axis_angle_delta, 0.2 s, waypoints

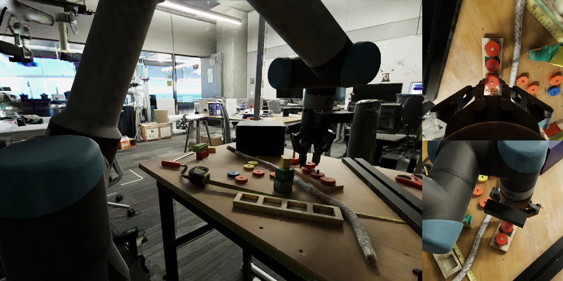R 612 -19 52, 5 10 -99, -89 46 0, 33. Camera -1 -319 250, 61 76 -21, 78 -63 -2

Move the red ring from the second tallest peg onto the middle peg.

position: 0.0 0.0 -0.4; rotation: 0.62 -0.21 0.75 0.1; gripper: 0.0
